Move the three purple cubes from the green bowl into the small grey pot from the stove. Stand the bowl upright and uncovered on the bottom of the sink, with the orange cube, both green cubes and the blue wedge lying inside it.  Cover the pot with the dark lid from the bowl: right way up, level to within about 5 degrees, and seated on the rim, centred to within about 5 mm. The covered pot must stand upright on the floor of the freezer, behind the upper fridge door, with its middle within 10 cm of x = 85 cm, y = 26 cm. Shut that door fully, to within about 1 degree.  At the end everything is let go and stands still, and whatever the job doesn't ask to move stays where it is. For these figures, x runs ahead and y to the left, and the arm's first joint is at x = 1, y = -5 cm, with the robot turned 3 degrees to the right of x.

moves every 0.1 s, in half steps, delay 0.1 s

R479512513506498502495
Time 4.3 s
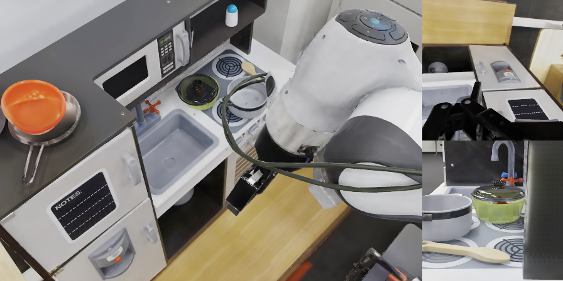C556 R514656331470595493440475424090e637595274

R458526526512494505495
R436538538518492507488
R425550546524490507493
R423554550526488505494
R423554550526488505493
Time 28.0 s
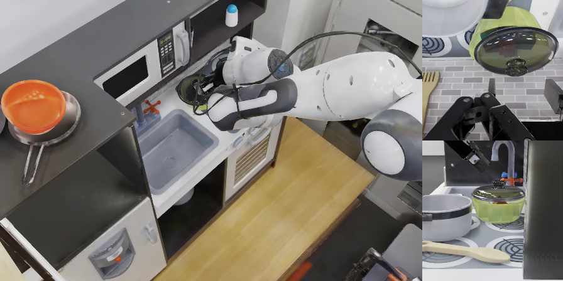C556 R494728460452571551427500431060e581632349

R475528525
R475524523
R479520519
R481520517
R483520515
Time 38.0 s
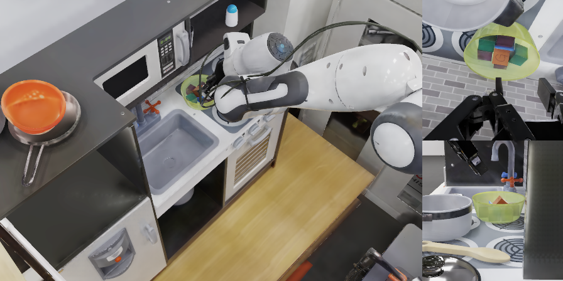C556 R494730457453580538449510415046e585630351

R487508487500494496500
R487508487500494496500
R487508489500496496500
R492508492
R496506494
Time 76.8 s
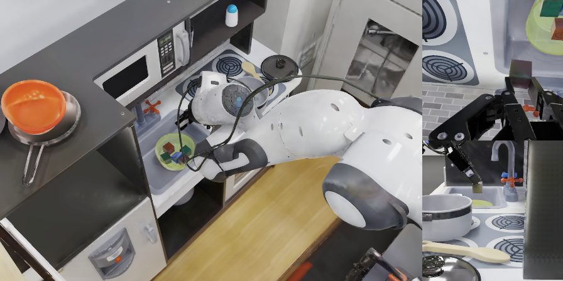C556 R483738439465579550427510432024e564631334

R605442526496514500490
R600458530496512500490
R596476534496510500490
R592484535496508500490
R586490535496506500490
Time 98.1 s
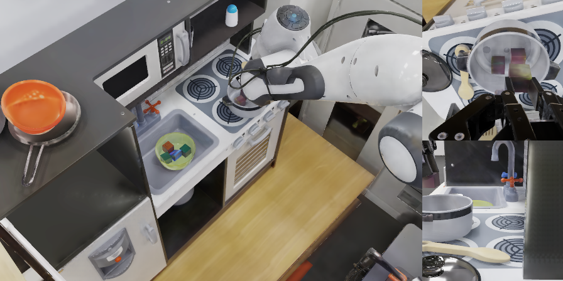C556 R527727456484594530416503446024e584618340

R505512522
R501512518
R497512516
R495510514
R493510512
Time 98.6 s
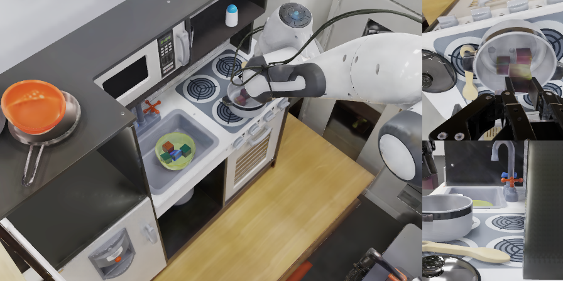C556 R529728457484594530416503446024e584619341

R495510512
R495510512
R497508510
R500504506
hold
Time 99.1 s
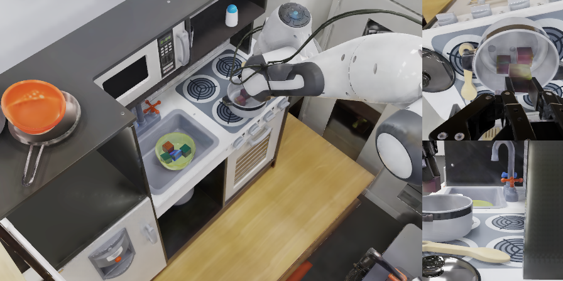C556 R528729459484594529417503445024e584620342

hold
R500496498
R500498496
R500498496
R500498496
R502498496
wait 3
R502518498
R502540498
R502562498
R502582500
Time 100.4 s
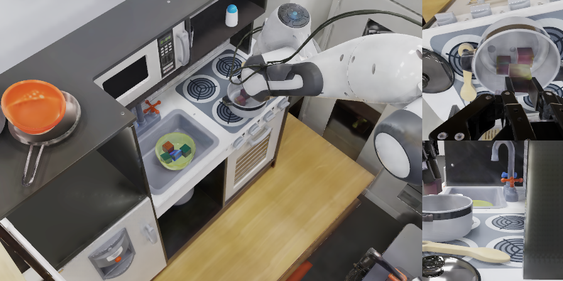C556 R528731459484594529417502445024e584622343

R500584506
R499578510
R497564512
R497550514
R495528516
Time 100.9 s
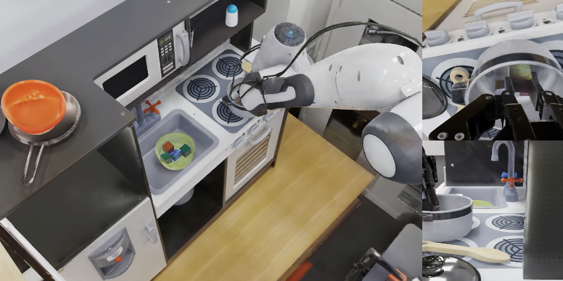C556 R529744457485595527417502445024e582627346

R495514516
R493504516506500502514
R493502516506500502510
R493502516506500502510
R493504516
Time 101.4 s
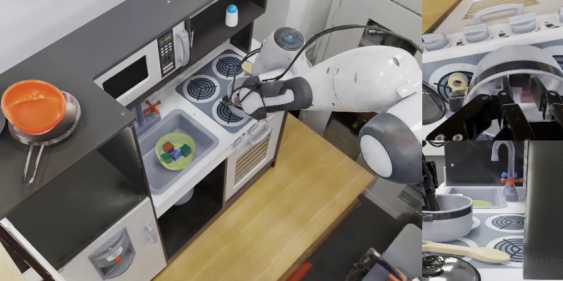C556 R529747457485595527417502445032e581628347

R495504514
R495506510
R500482504
R502458496
R502426496
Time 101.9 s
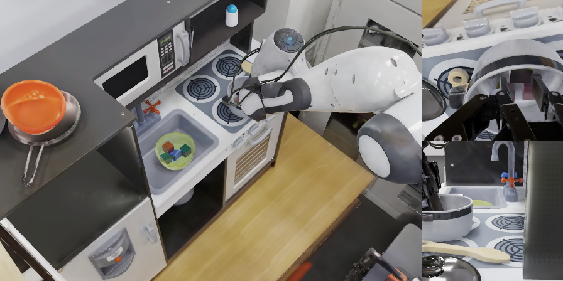C556 R528746459484594530417503445034e581629347

R504402494
R512398495
R522404495498502498500
R538428506500504500507
R551452515502508500507
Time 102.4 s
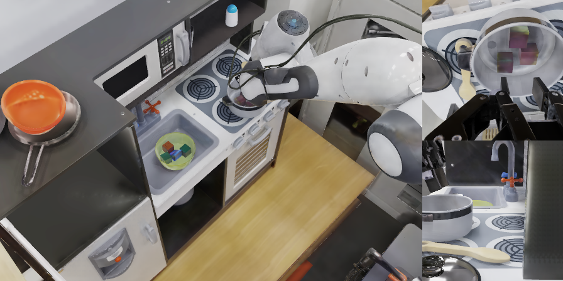C556 R527732463481593533416502445035e584624345

R565478526504510502513
R572492534508512506507
R574500544510512509514
R573512548512512509508
R563518546510510507507
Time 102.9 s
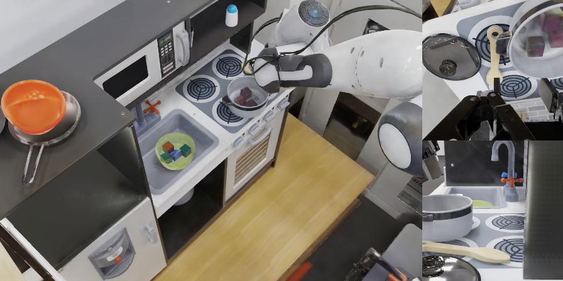C556 R539728473479589540412501452057e588624347

R559526545508508506500
R553530549506508504500
R549530553504506504500
R534522544504504502500
R524520541502504502500
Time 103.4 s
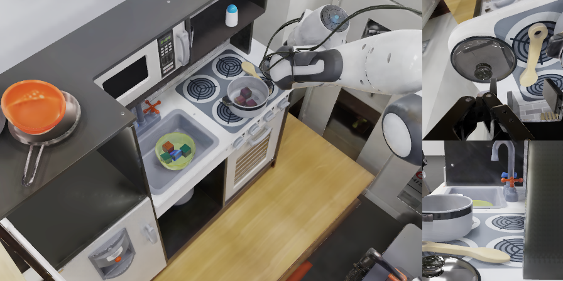C556 R550733481479587544410500457057e592628352

R518518535
R512516533
R512516529
R511514523500500500500
R509512519
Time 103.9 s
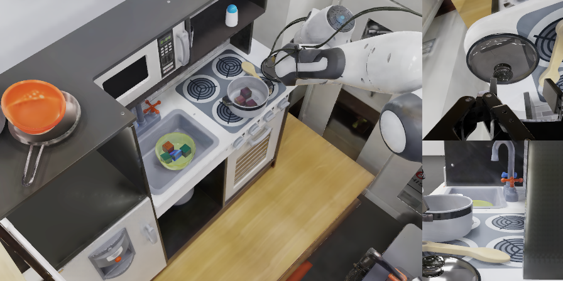C556 R556737488480586546409500459057e594633357

R505510514
R503508512
R503508510498500500500
R503508510
R502506506
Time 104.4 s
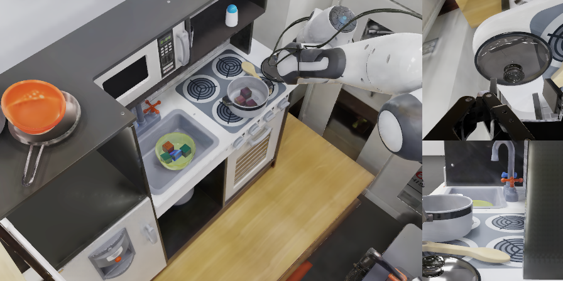C556 R558738491480586547408501460057e595636358

hold
R496500498
R494498496
R494498494
R494500494
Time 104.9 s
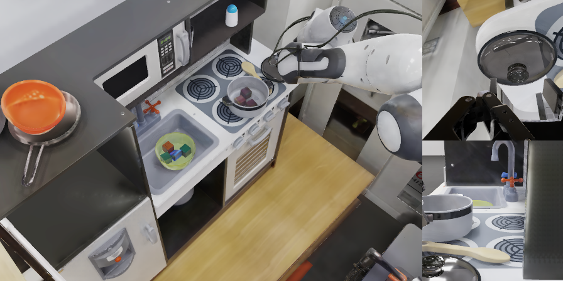C556 R558739492480586547408501461057e595637359

R496500494
R498500496
hold
hold
hold
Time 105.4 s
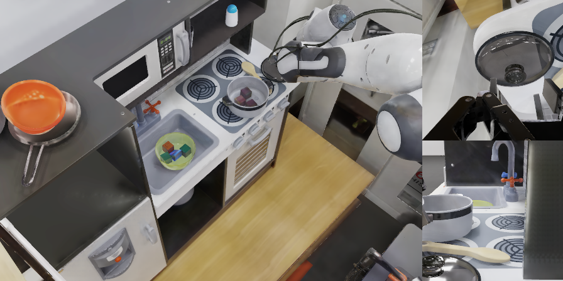C556 R558739491480587546408500460057e595637359

hold
R495510510
R491520520
R491522524
R490528527
R490530529
R490528527
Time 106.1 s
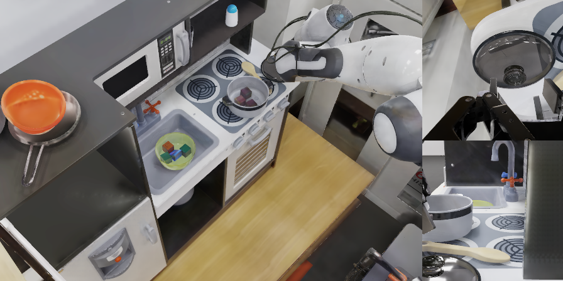C556 R556741493480587545409500459057e594640360

R492524528
R495518524
R497516522
R499516520
R499518520
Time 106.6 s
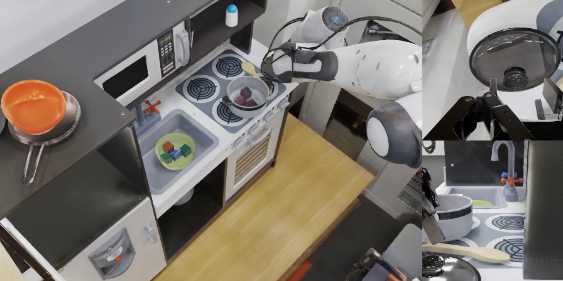C556 R555745496479587545409500459057e594646362

R501516518
R503514514
R503510512
R505506510
R506504508
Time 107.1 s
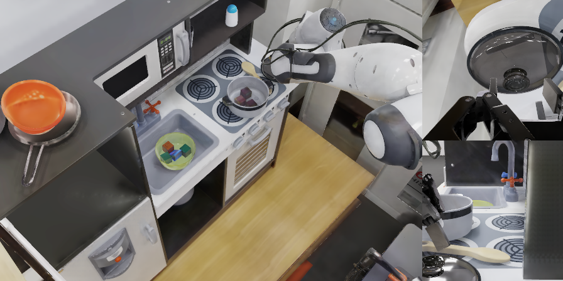C556 R554747497479587545409500458057e593648363

R506504506
R506504506
R504504504
hold
hold
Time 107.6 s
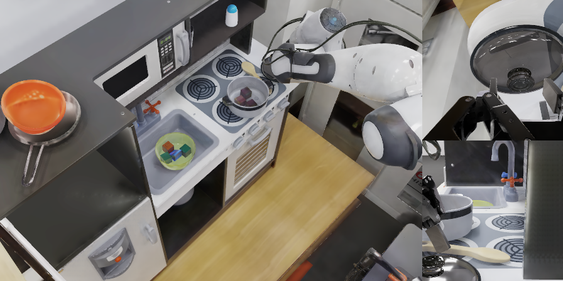C556 R555747498480587546409500460057e593649364

hold
hold
hold
hold
hold
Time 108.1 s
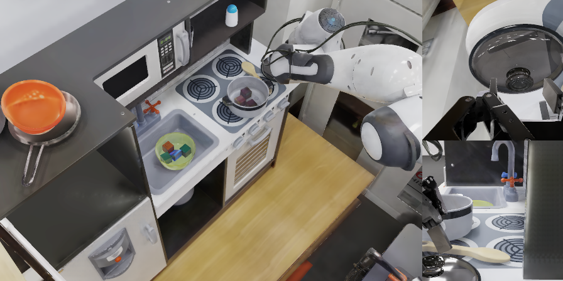C556 R554747498480587546408500460057e593650364

hold
hold
hold
R502500498500500500460
R502498498500500500460
